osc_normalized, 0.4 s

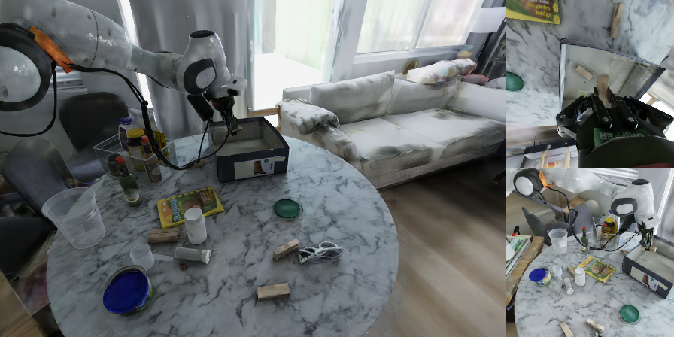R 853 -1 163, 31 2 -95, 44 88 16, 25. Camera 216 -545 561, 67 48 -56, 58 -82 0

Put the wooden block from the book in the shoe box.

[0.011, 0.003, -0.059, 0.005, -0.019, -0.016, 0.99]
